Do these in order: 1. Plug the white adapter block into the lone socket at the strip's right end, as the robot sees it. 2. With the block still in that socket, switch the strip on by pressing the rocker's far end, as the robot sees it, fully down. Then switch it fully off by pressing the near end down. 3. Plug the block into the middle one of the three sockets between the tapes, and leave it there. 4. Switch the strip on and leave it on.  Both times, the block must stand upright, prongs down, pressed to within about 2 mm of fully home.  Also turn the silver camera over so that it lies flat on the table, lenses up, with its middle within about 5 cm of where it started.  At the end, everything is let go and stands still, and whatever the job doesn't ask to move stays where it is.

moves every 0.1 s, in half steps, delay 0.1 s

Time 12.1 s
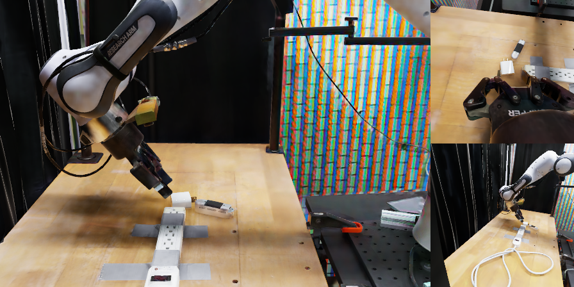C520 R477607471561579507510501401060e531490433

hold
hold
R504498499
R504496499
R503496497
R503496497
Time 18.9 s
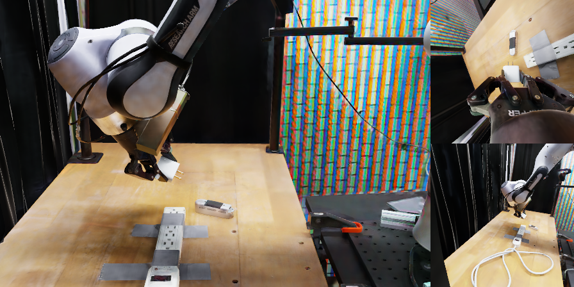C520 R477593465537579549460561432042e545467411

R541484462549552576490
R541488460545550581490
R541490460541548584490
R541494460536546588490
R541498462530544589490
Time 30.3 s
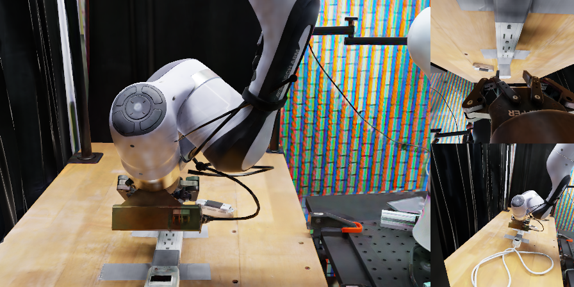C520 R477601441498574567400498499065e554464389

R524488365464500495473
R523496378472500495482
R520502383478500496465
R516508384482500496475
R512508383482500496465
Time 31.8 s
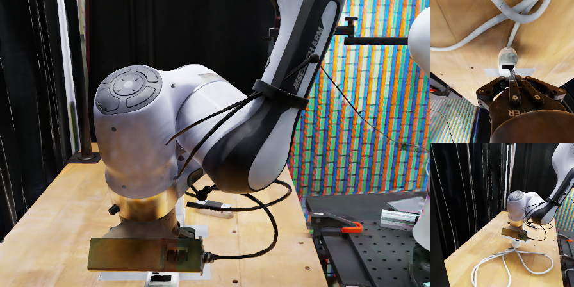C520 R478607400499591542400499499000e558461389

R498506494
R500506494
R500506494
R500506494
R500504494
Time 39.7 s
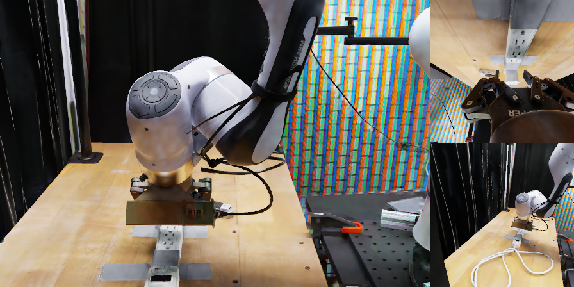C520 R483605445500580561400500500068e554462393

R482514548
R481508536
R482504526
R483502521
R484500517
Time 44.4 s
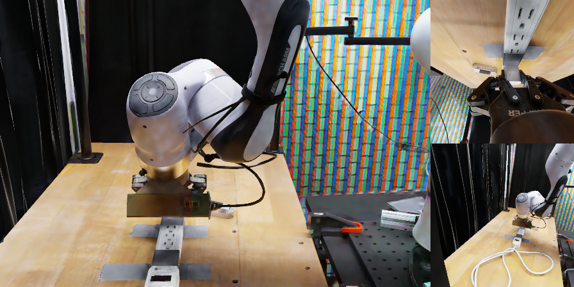C520 R480606454500579561400501499042e551464396

R502444506
R502444506
R502444506
R502444506
R501450504
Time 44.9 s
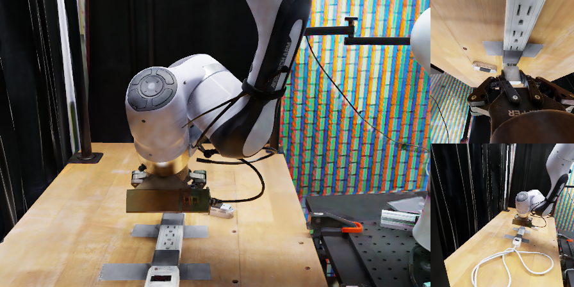C520 R479602454500579562400500499042e552463397

R509462502
R513474501
R515478500
R517480502
R517476502
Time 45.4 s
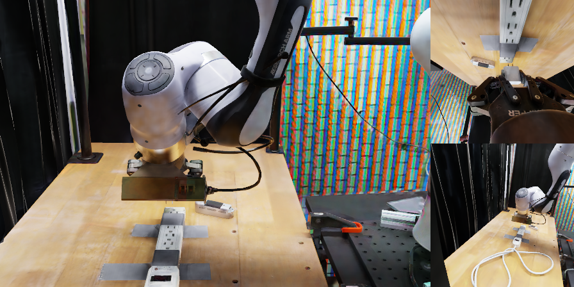C520 R478599454499579561400499499042e555460398

R517472502
R516468500
R516464500
R521478463
R524492429
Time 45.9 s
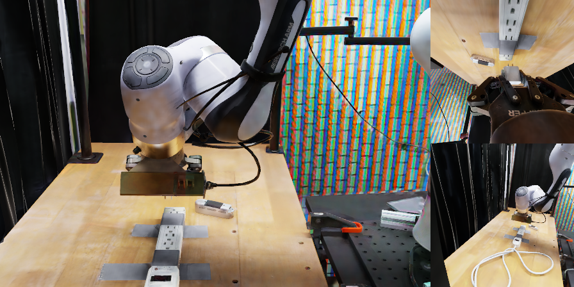C520 R478596454499579562400499499042e556459398

R530508397501502498490
R531518378
R531522399502506499490
R526522429500508500490
R522520465500508500490
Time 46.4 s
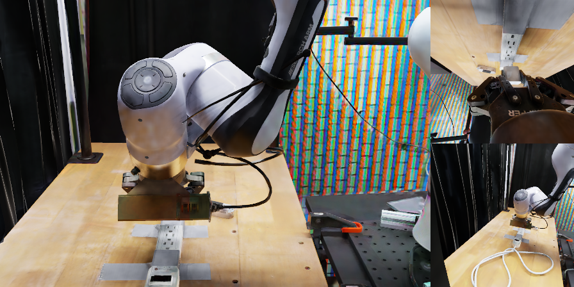C520 R480599435497578563400500495042e558459393

R517518487500510500490
R515514496500510500490
R511512495500508500490
R509510494500508500490
R509510494498508501490
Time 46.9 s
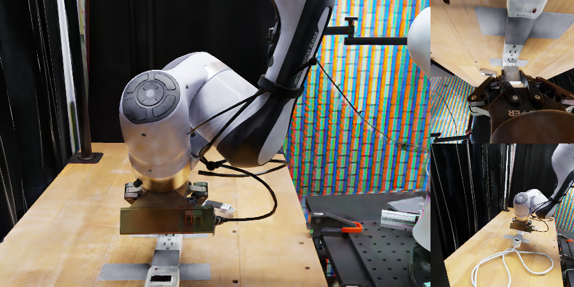C520 R481601433498578563400500496042e558460391

R507508494498508501490
R505506495498508501490
R505504495498508501490
R505504495498508501490
R503504497
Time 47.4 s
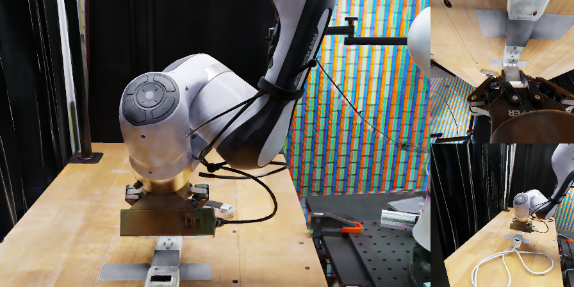C520 R482602433499578562400500498042e558460391

hold
hold
hold
hold
hold
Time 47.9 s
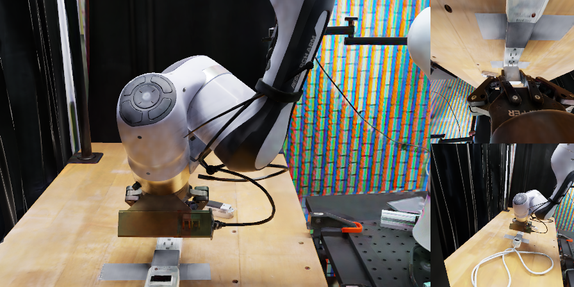C520 R482602433500578562400500500042e558461390

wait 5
R498500501
hold
R496502501
R494502502498500501490
R494504502
R496506501
R497506503
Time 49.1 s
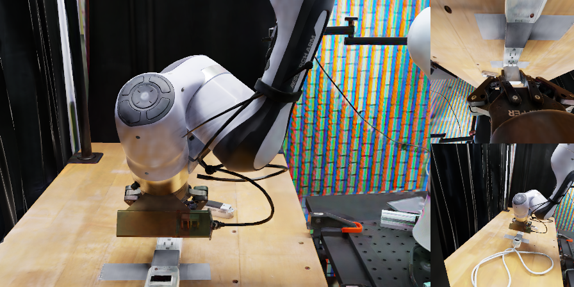C520 R481602433500578562400500500042e557461390

R497506503
R497508503
R496508501
R496508501
R496508501
R496508499
R498506499
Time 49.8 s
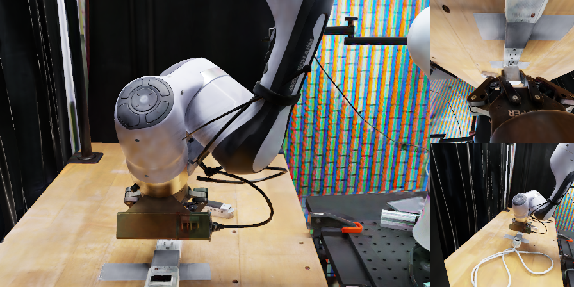C520 R481603433500578562400500500042e557462390

R498504499
R499504498
hold
hold
R500502500
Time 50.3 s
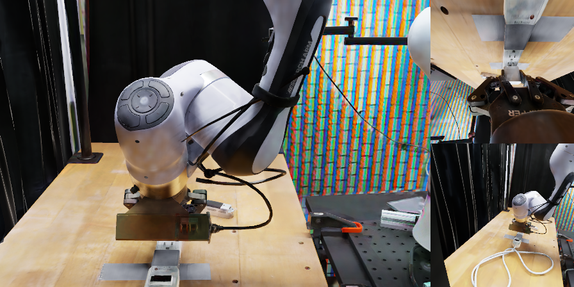C520 R481604433500579562400500500042e556462390

hold
R498504501
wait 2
R498502499
R498502499
hold
R498502501
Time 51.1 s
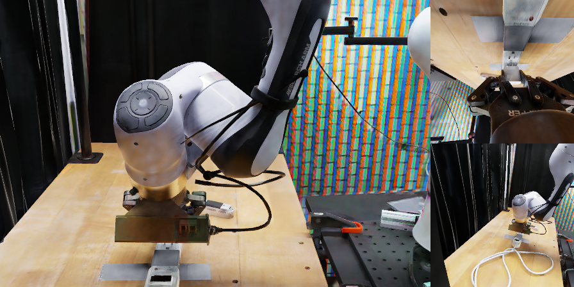C520 R481605433500579562400500500042e556463390

R498502501
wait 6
R500512500
R502522499
R504530499
R504536499
R504538499
R506540498
R506544498
R506546498
R506548498
R508548498
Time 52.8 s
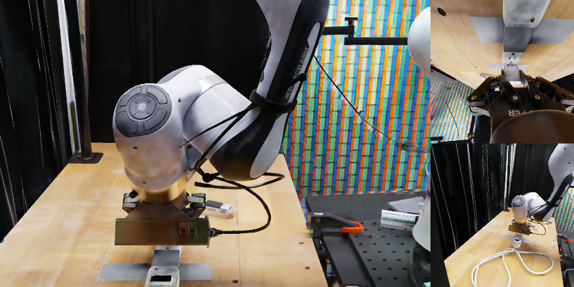C520 R480606433500578562400500500042e555463389

R508544498
R508540498
R508538498
R508540498
R508544498
R508546498
R508550498
R508552498
R508554498
R508558498
R508560498
R508564498
R506548498
R504534499
R502518499
R500502500
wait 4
R500504500498502501514
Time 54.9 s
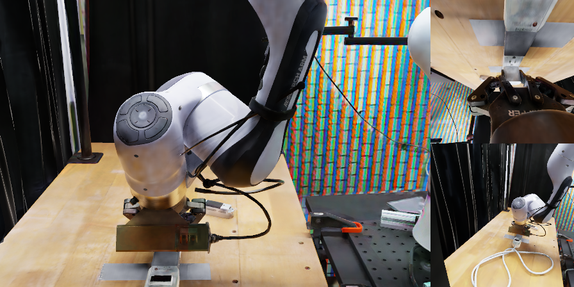C520 R481608433500578562400501499042e554465388

R500506500498502501512
R500504500498502501524
R502502501498502501518
R505480495498500501509
R507460486496500501500
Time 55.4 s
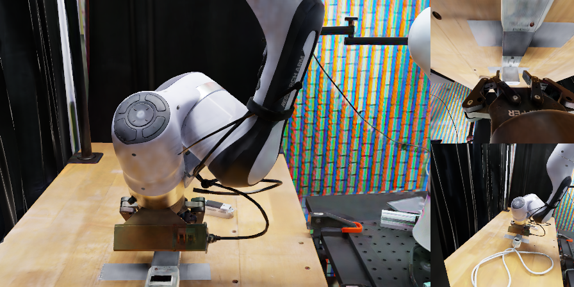C520 R480608433500579561400500500066e554464389

R506442469492500500500
R510428454487500499500
R515436417479502497493
R517450388470502498493
R520470389474502497475
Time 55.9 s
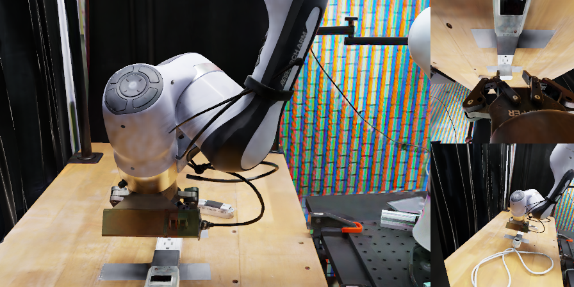C520 R477602424498584555400499499061e557461391

R523484409482502496481
R522498428488502495463
R518506435493502496473
R514510436495502495463
R511512435495502495473
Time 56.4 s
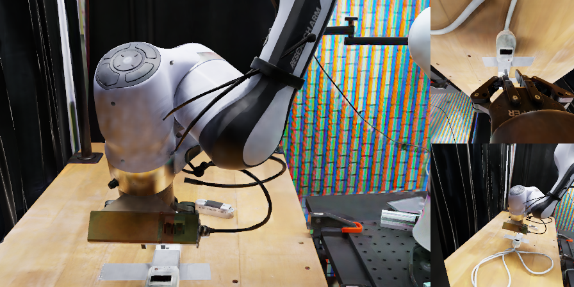C520 R477600406498590544400498499022e560458392

R511520458499502496483
R514528482501502496493
R513530501503502495500
R508530506
R503524503
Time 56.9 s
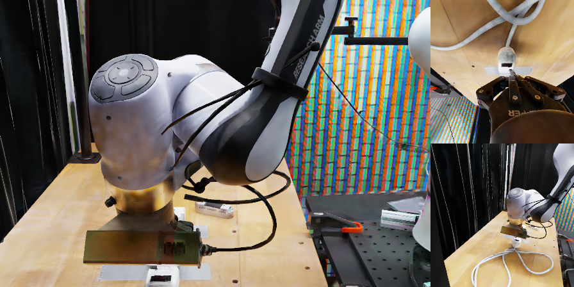C520 R478604399499591542400500499000e559460390

R501518502
R501512502
R501510502
R502508501
R504506501
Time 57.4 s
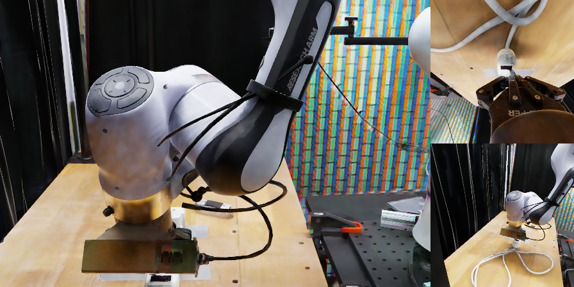C520 R477607399500591542400500499000e557462388

R506506500
R506506500
R506506500
R504506501
R504504501
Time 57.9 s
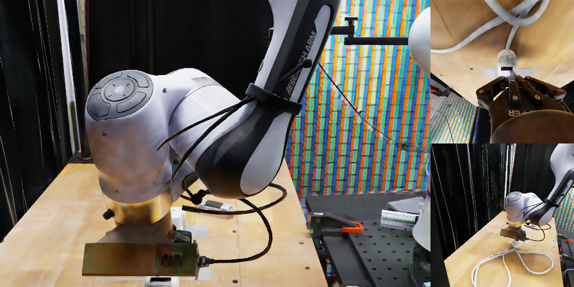C520 R478608399500591542400501499000e557462388

R502504499
hold
R502502499
R502502499
R502504499
R500506500
R500510500
R500514500
R500518500
R500518500
R500516500
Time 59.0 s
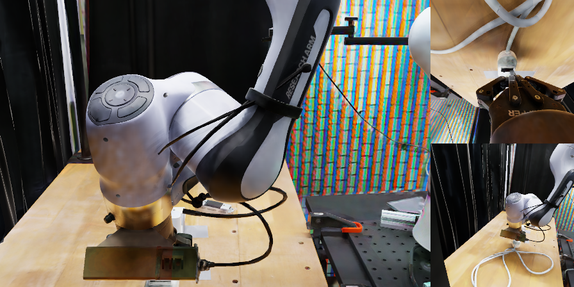C520 R478609399500591542400501499000e556463388

R502516501
R502516501
R502516501
R502516501
R502516501
R502516501
R504498501
R504480501
R502458506
R499434513499500498500
R485422552494492485514
R473416592486482473512
R467422625477474463522
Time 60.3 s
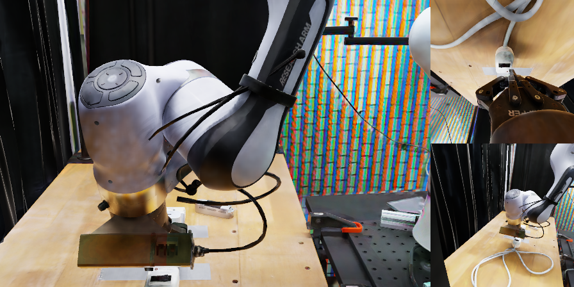C520 R475604402502591541400503497007e557461391

R467432639471470456513
R480446642463460448523
R489458636455454442515
R501472628445446440518
R507488625436444441511
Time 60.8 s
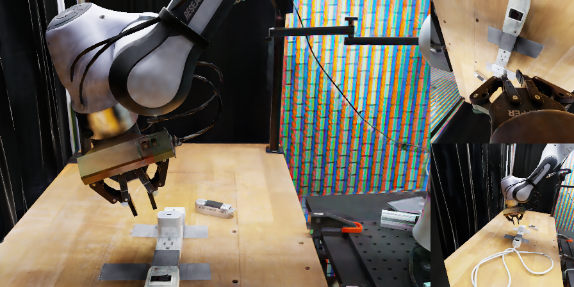C520 R471594432526595520411531468038e550462410

R521504623429442443508
R529516621425442444500
R536526617419444452500
R539530612412448458500
R546534610409452462500
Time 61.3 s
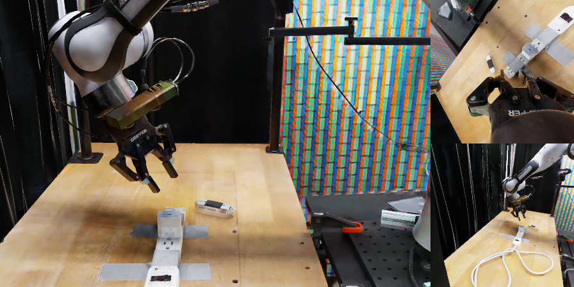C520 R479596454552585491439531427046e540474428

R549534613406454465500
R535540576435470476500
R515546539465482487500
R498534509488490493500
R495514491498492494500
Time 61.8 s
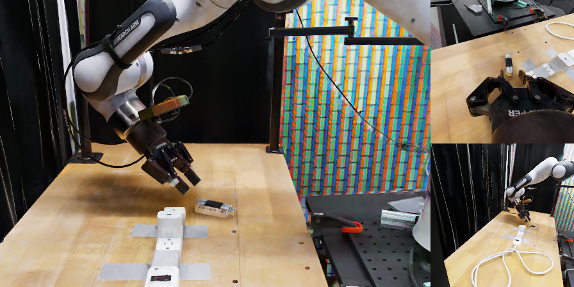C520 R490608470568565467458498409046e533498447

R494496491503494495500
R498486501505496495500
R500482506507496494500
R500482508507498494500
R500482508507498494500
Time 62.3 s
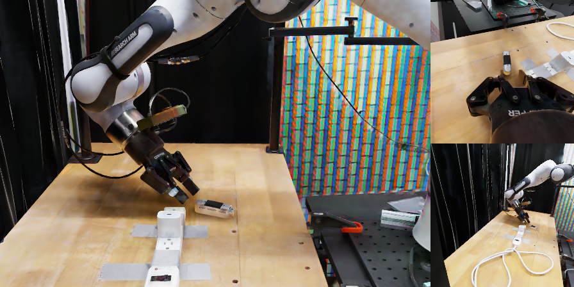C520 R489610468569565468460497408046e532501447

R500482508507498494500
R502482508507498494500
R503486510507498496500
R503490510507498496500
R505494509507498496500
R504496507505498497500
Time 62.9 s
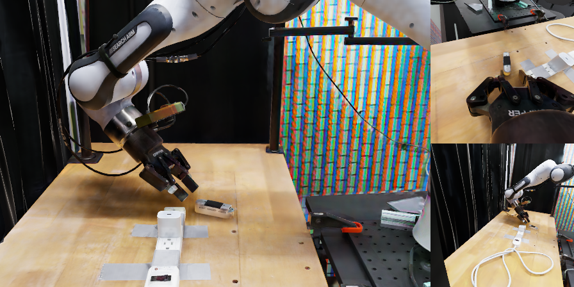C520 R489608468570564469461499408046e531502446

R503498505
R503500503
hold
hold
hold
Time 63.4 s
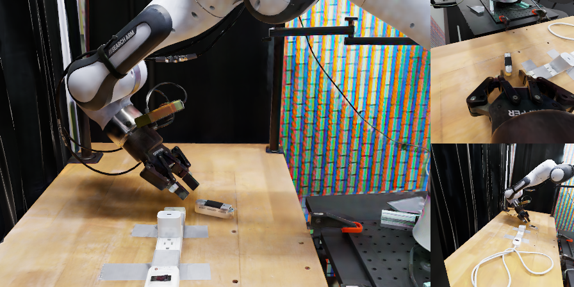C520 R489607469571564471461501408046e531502446

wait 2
R510510497500500500513
R517520495500498500513
R527528493500498500512
R531534492
R530532490
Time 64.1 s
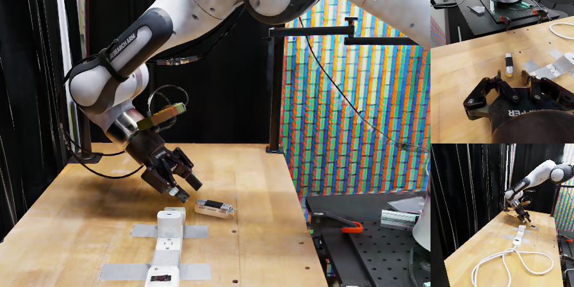C520 R491609469572563471461501408060e531502446

R528526488
R524518489
R522512488
R518504489
R514500492499498504500
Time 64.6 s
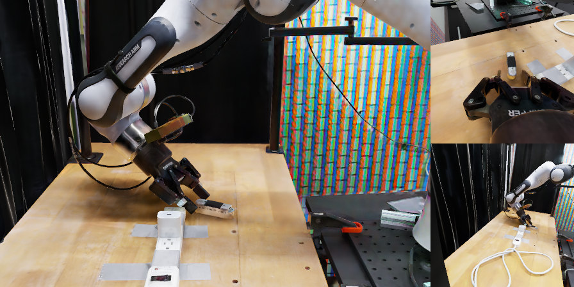C520 R495615468572562471461501408060e531502446

R512496492500498506500
R511494493500498506500
R511494493499498504500
R509492494
R509494494
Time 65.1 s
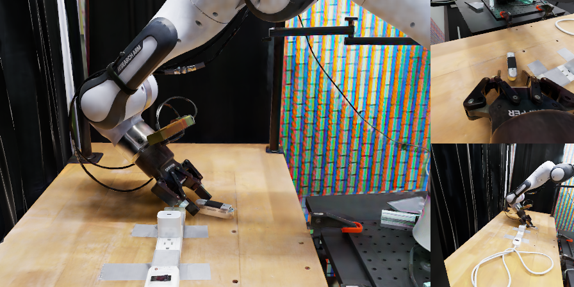C520 R496615467572563471461501408060e531501446

R507494494
R507494494
R509494494
R509496494
R509498495
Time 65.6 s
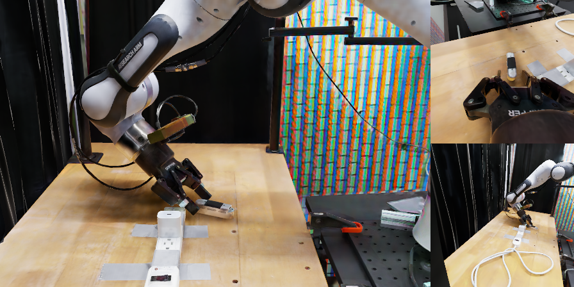C520 R496615467571564471462501408060e532499445

R506502498
hold
hold
hold
hold
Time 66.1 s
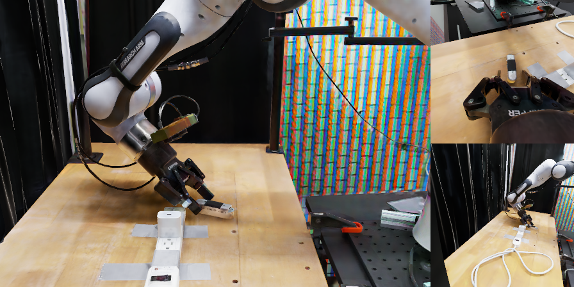C520 R497614467571564471462500407060e532497445

hold
hold
hold
hold
hold
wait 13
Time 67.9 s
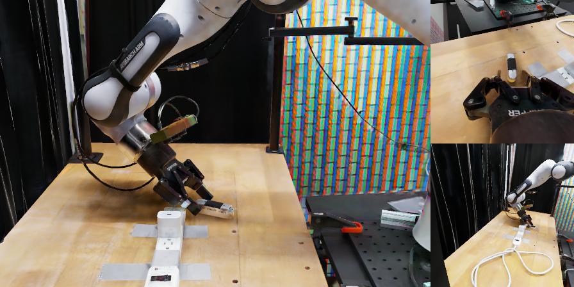C520 R497615467571564471462500407060e532498445

R501496498
R501496498500500500460
R501496498500500500460
R502496499500500500460
R502496499500500500460
R502496499500500500462
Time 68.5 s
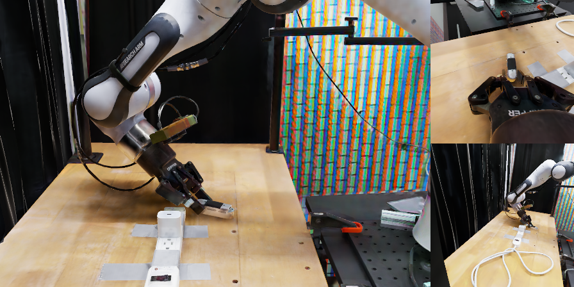C520 R496615467571564471462500407028e532498445

R502496499500500500472
R502496499500500500475
R502496499500500500475
R502496499500500500475
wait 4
R505456497482486509490
R507414494462472519490
R511402489438456531490
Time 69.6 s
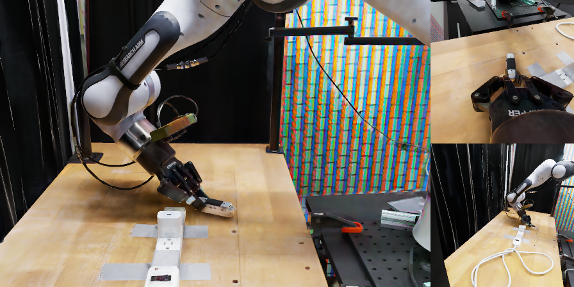C520 R496612467571564471468493406025e534495446

R517406485422446540490
R526426483413440546490
R532444479410436549490
R535460476411432553490
R533468475411432555490
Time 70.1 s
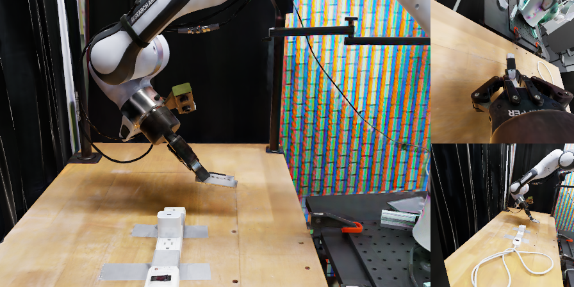C520 R498596465565565462512441420025e542483451

R528478474413432561490
R524488475416432564490
R523496477419432568490
R521502478419432569490
R521506478420432571490
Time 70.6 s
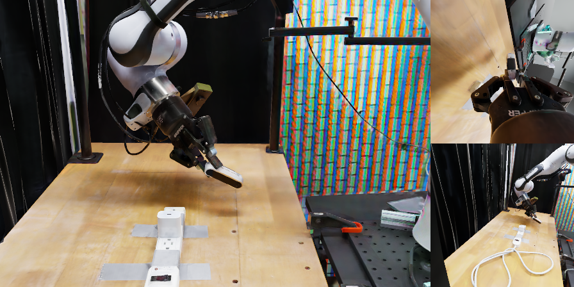C520 R502592461559565452563426478025e550477457

R519510478422432573490
R517514479425432576490
R517516479426434578490
R517516477426434580490
R517514479429434581490
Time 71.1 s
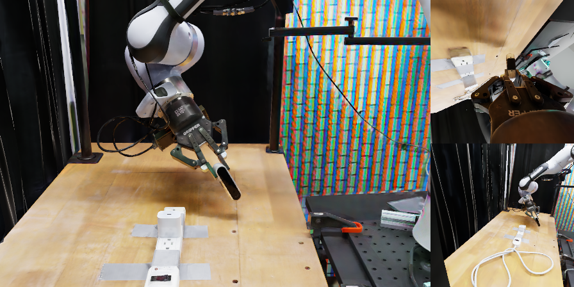C520 R505592458553564444585461536025e556475463

R512524482450454559490
R505534488473474536490
R499540490487488520490
R493542489493494512490e508526531
R491542490496498507490e509532535
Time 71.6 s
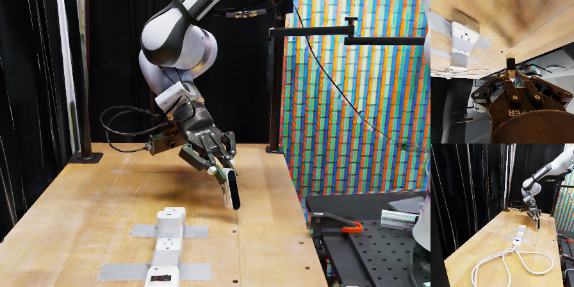C520 R508595457549564441579496561025e561475467

R490540492496500507490
R490538494497504505490
R490536492497506503490
R487534491e506532531
R487534491e509534533
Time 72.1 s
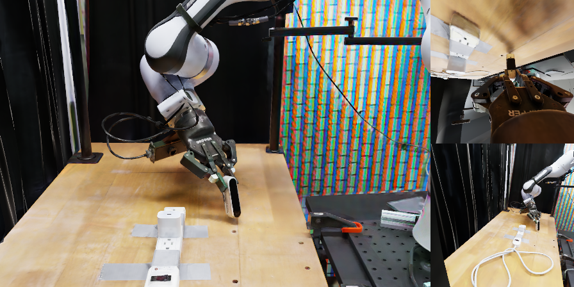C520 R509599457549564441578498563025e562478471

R482536496
R480536501499506502490
R470530510499506502490
R462522521e496548530
R456528529e492560533
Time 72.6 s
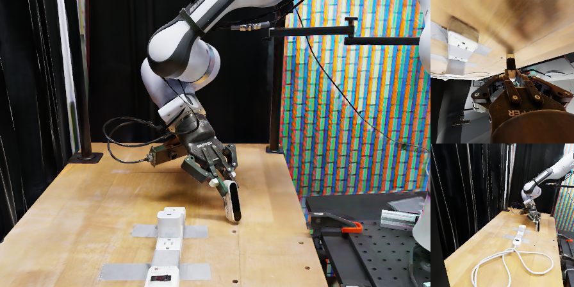C520 R509602458549564441578498563025e563481474

R453534531
R455542531494504502490
R456548529496504501490
R456556529
R455564527e479586529
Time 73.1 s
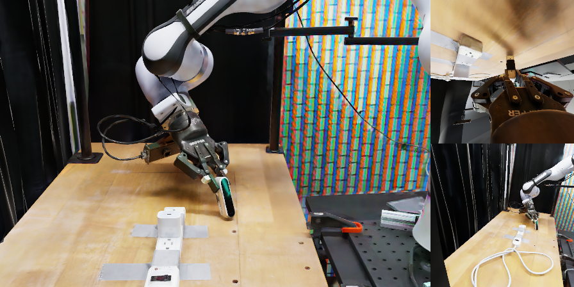C520 R504603464549564440578499562025e562487477

R457570524e478588527
R460576521
R467576515497506503490
R473572507496506501490
R477564500496504501490
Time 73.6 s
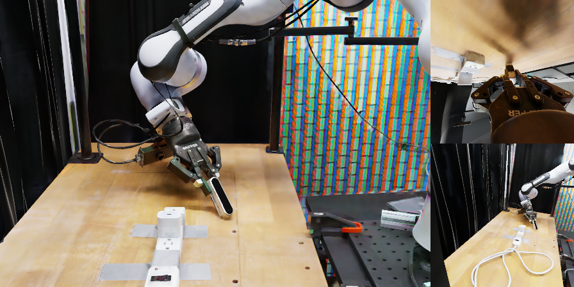C520 R500608469548565441578499563025e561495480

R480556495
R480548495e491554513
R482544495e493552512
R483540492
R485536492
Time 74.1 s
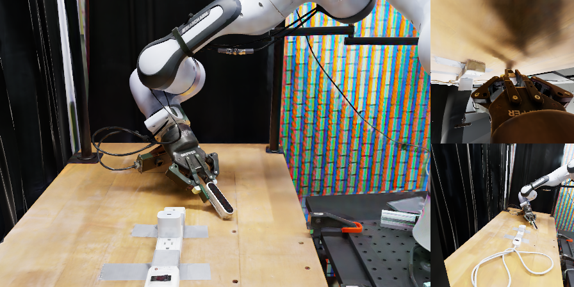C520 R499612470549565442578499563025e560499481

R487532491496504501490
R487530489496504501490
R489528489
R489524491
R490518494
